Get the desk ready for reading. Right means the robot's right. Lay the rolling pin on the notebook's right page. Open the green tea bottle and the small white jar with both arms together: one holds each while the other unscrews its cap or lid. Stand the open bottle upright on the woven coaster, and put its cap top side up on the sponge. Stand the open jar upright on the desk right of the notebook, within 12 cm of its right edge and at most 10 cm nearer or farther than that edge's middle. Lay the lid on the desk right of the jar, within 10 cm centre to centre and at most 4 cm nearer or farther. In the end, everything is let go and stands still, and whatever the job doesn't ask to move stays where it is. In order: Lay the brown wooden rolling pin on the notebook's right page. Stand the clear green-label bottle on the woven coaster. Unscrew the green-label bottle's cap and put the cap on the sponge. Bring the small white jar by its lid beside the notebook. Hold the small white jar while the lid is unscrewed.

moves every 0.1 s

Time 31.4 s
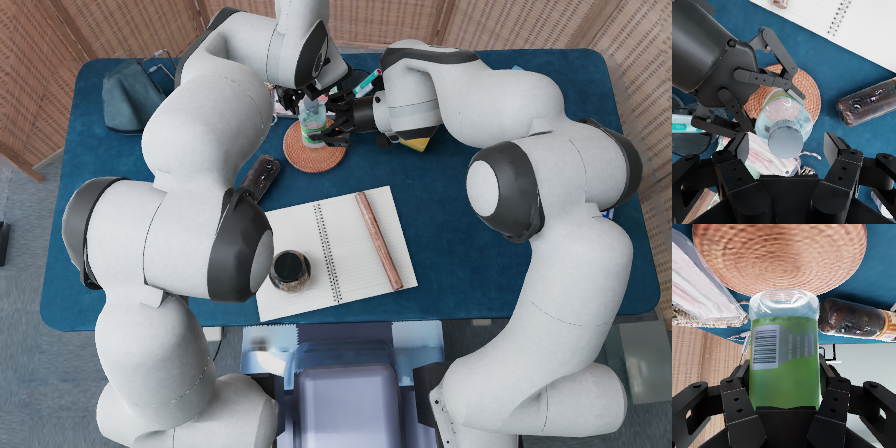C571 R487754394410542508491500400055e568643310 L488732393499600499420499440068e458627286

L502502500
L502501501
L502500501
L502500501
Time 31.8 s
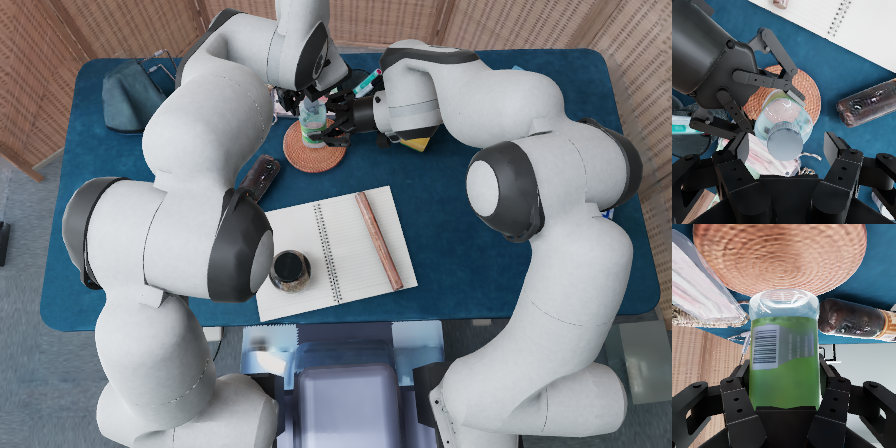C571 R487754394410542508491500400055e568643310 L488732393499600499420499440068e458627286

hold
hold
L500500500500500500460
L500500500500499500460
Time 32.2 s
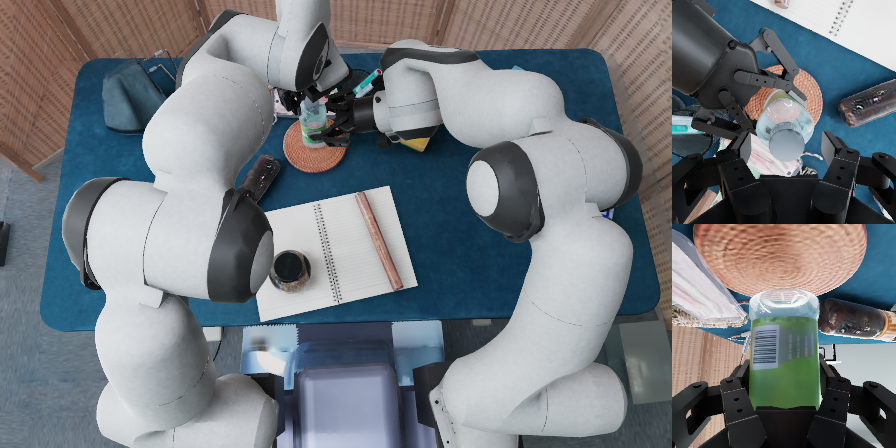C571 R487754394410542508491500400055e568643310 L488732393500600500420500440059e458627285

L500500500500499500460
L500500500500499500460
L500500500500500500460
L500500500500500500464
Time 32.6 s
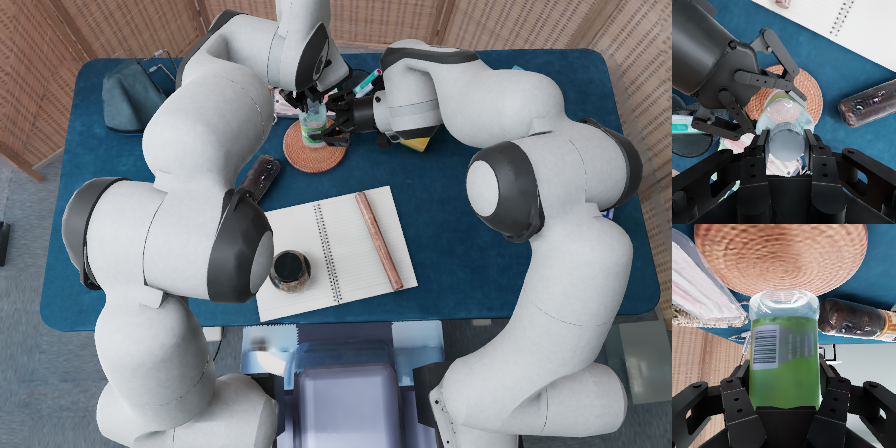C571 R487754394410542508491500400055e568643310 L488732393500600500420500440030e458627285

L500500500500500500470
L500500500500500500470
L500500500500500500470
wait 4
L500500500500486500490
L500500500500471500490
